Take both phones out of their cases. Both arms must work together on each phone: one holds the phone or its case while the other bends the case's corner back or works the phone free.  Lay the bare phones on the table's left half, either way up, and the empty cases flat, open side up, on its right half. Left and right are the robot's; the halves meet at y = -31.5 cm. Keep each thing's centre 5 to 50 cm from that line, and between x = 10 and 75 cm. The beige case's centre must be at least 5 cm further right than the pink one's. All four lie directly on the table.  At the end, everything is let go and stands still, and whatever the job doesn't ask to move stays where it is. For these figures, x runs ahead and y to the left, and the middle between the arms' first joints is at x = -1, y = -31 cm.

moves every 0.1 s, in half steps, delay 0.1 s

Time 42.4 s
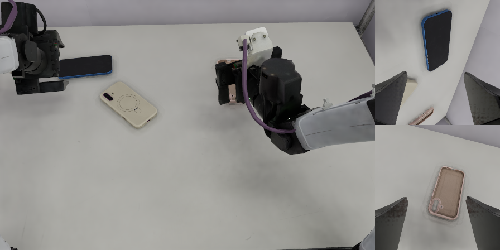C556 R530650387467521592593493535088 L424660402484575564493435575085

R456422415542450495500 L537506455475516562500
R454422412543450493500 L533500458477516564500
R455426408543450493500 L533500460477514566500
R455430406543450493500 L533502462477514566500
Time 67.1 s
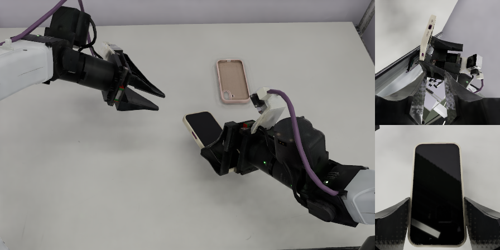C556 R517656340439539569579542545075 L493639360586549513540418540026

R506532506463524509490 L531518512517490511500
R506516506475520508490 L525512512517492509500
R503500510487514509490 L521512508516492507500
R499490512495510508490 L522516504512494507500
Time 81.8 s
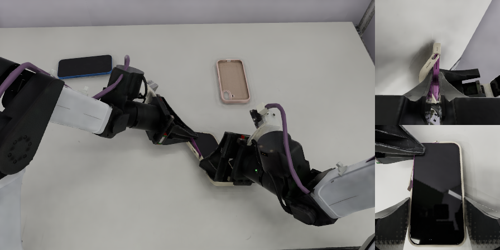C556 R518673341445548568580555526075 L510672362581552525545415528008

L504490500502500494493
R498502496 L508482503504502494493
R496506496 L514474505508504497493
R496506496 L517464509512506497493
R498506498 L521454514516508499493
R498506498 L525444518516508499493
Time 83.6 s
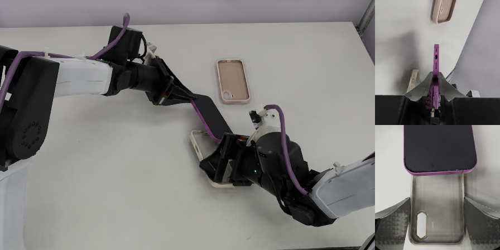C556 R518674341445549568580554525075 L508662384579552532547415524008

L443450508496494496493
L429442511500486498493
L419434510504480500493
L415430504506478502493
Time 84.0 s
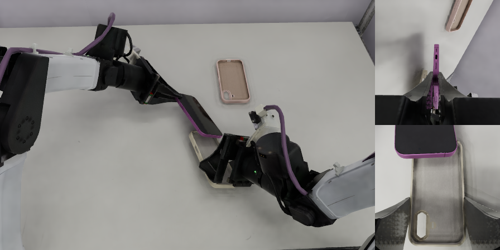C556 R518674341445549568580554526075 L499664386575557534547418533008

R512488503500504498490 L410440497504474504493
R526478504502506494490 L406456493502472506493
R536472505503510490490 L409470489497472508493
R551468516507516484490 L407478487497470508493
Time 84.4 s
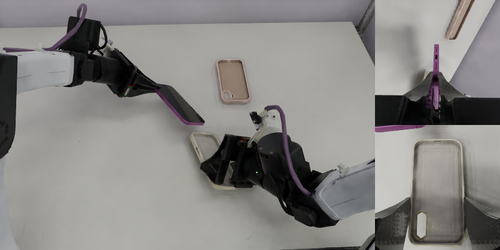C556 R519674340445550567580554525075 L484660389567559545546420538008

R564468529512524477490 L405480487497468508493
R573474538514528473490 L413478485500470506493
R591478547519536465490 L417482488500470506493
R602478554521540461490 L421486490502472506493
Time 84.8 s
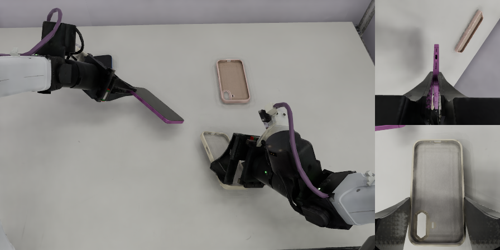C556 R526671339452553570585547522075 L470662388555565553545424547008

R584478550518534467490 L445484490502480502493
R590478553520536467490 L459490491504488500493
R596478557523538464490 L470492494506494496493
R580474552522532472490 L481486493506498494493
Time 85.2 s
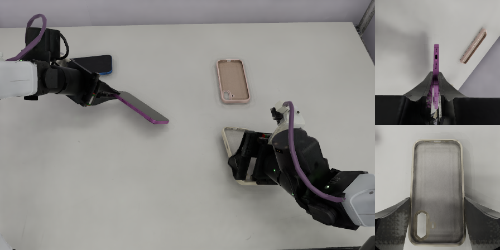C556 R537672343469557576593533514075 L460665387547569556543427553008

R588476555524536468490 L488480495508500495493
R588478553524536468490 L496474498508502495493
R583478548522534472490 L502474498508502495493
R581484548522532472490 L502474496508502495493
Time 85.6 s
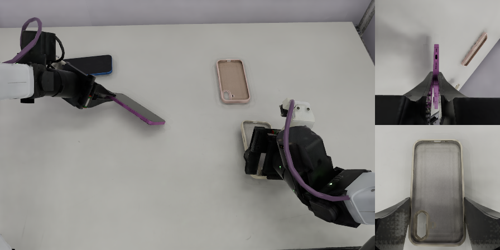C556 R547673347485556582598519505075 L458666387545569557542427555008

R571482545522530476490 L502474496508502495493
R563480545524528478490 L502474496508502495493
R557476542523526482490 L504472498508502495493
R545470539523522488490 L504476502506504494493
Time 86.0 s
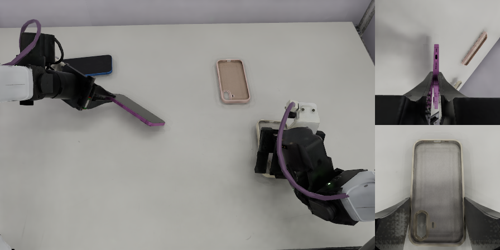C556 R555676349498555584600507497075 L457666386546568558542426553008

R541470539523520492490 L504486500
R535472537520518496490
R534478535518516495490 L502504498
R534480533516514497490 L500504500
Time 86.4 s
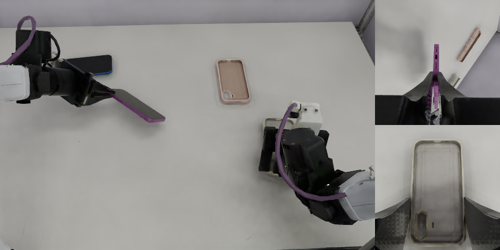C556 R558676351503552585600503494075 L458662387548565559541424550008

R530480532516514497490 L500504500
R526478530516512499490 L500506500
R518474527516510499490 L500504500
R514472525516508501490 L500504500
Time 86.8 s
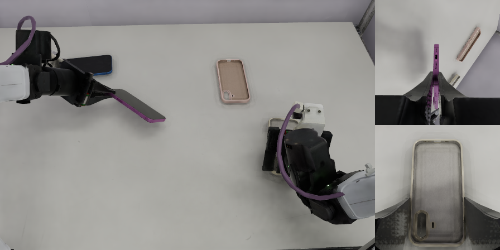C556 R561678352506552585600502492075 L458662386548565559541424550008

R512470525516508501490 L500504500
R512472525514508501490 L500504500
R512472525514508501490 L500504500
R510476521512508501490
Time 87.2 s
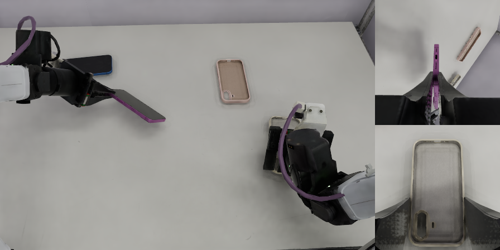C556 R562677353506550586600502491075 L458662386548565559541424551008

R505480516510506499490
R503486512506506498490
R503490508
R502494506
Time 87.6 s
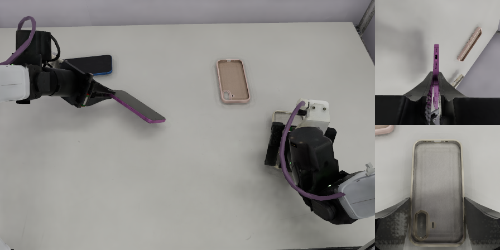C556 R563675355508547588599502489075 L458663386548565558541424551008

R498494506 L500502504
R496494506
R496494506
R496498502
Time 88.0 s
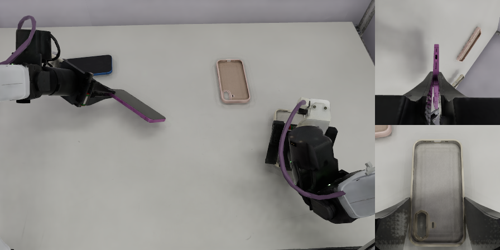C556 R564674355510546588599502488075 L458662386548565558541424551008

hold
R498504496
R498504496
R500504498
R500504498
R500504498
R498504498
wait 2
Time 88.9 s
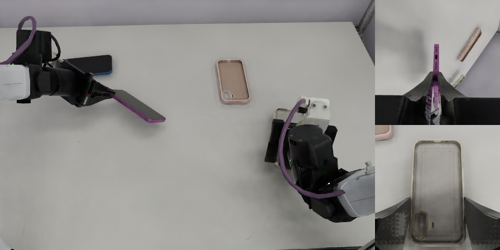C556 R563674356510546588599502488075 L458663386548565558541424551008

hold
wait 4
R500510500492498501490 L500512500
R500522500484498501490 L500526500
R498530500484496501490 L500534500
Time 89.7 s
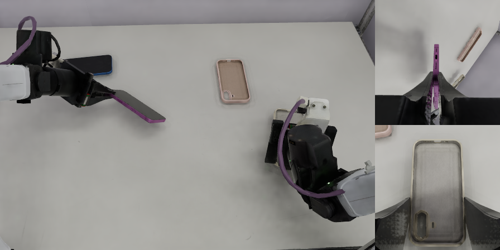C556 R563675356510547588599501488075 L458663387548565558541424551008

R498536498488498501490 L500538498
R498534494492498501490 L498532496
R498522496 L499530492
R494506502504498506514 L501530490494498506519
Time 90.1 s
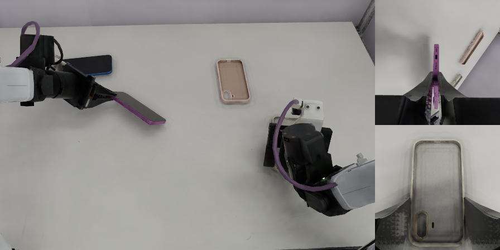C556 R564680355511553584599498488075 L458667388548565559541424551008

R496506498502498506514 L501532488485498511519
R498506496500498506513 L495534482479498514523
R498506494 L490536477475500518507
R499492492 L486540469472500520500
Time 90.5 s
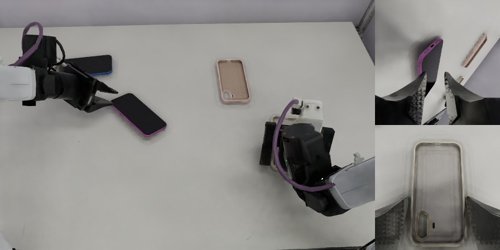C556 R563680356511552585599500488088 L457669389546568557542427554029

R499478490 L481550458470502522500
R499456484 L479554452473502518500
R499440480 L480550448479502514500
R498436474 L476538446485502511500
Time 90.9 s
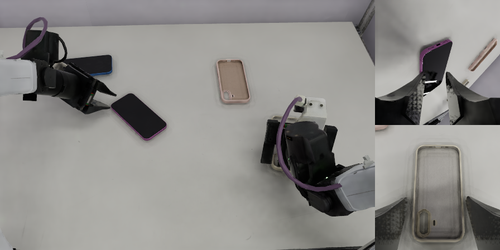C556 R563675355509551586599502488088 L456671387541575552546434559031

R500442468494498498500 L472532442487502509500
R501454460488498493500 L467512433487502509500
R505464456487500491500 L461484435491502507500
R509474463487502491500 L462450441496502506500
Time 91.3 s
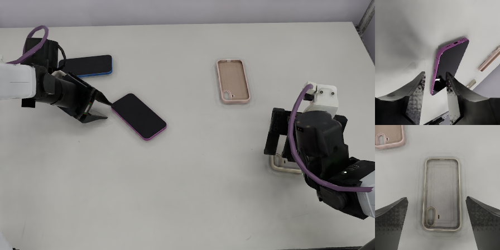C556 R561663353506548587599505490088 L454675382540578548547438562031

R510482467488504493500 L470438446498502506500
R512490473490504493500 L478446444494504504500
R510496477492504493500 L488468447490504503500
R507496484496504496500 L490480451488504501500
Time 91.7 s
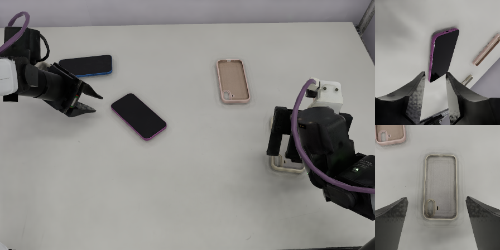C556 R561659350507551585599503490088 L449664379538577551548436560031

R507496490 L491480459490504501500
R504494494 L491474465492504501500
R504492498 L492466473
R502492498 L494466477
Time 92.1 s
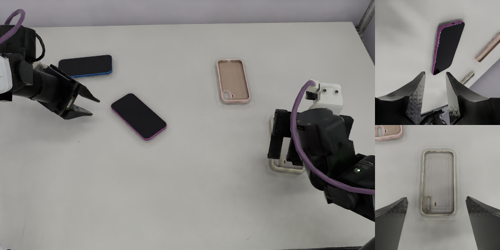C556 R562660348508553584599502489088 L449663376539579548548439563031

R502492500 L494468477
R502494500 L494472475
L492474475
L494478477
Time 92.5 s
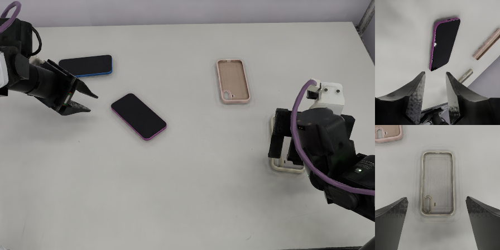C556 R562659348509552585599502488088 L448659376539579547548439563031

L494484479
L496488480
L495490482
L495490482
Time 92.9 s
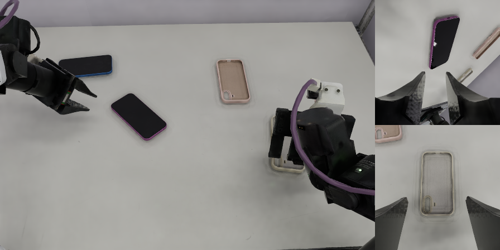C556 R562659348509552585599501488088 L448658375539579547548439563031

L495488482
L495490484
L497494488
L499502492
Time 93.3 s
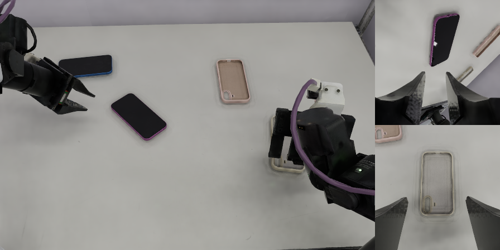C556 R562659348509552585599501488088 L447656374539579547549439562031

L500508494
L500508496
L500508498
L500508498
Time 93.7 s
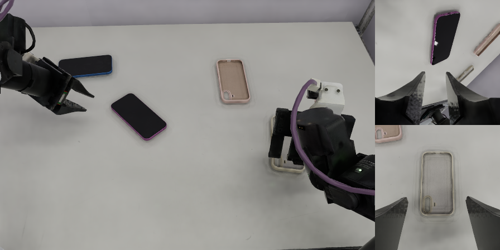C556 R562659348509552585599501488088 L447656373539580547550439562031

L500508498
L500508498
L500508498
L500506498
L500506498
L500506500
L500506500
L500506500
L500506500
L500504500
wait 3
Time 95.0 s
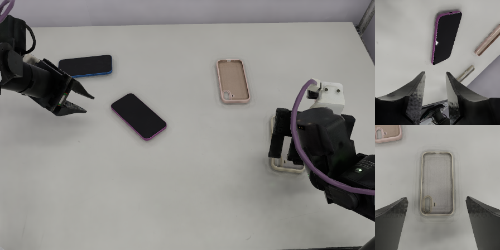C556 R562659348509552585599501488088 L447656373539580546550440562031

hold
hold
hold
hold
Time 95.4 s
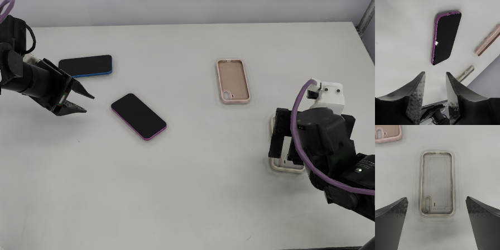C556 R562659348509552585599501488088 L447657373539580546550440562031

hold
hold
hold
hold
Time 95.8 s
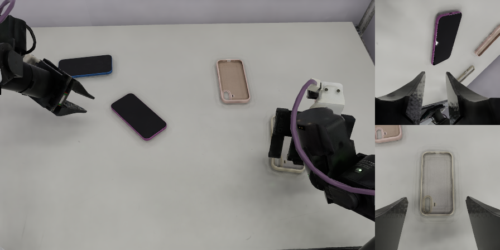C556 R562659348509552585599501488088 L447657373539580546550440562031

hold
hold
hold
hold
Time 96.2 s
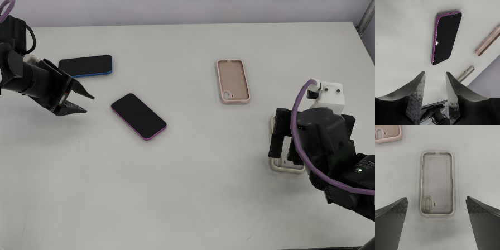C556 R562659348509552585599501488088 L447657373539580546550440562031

done
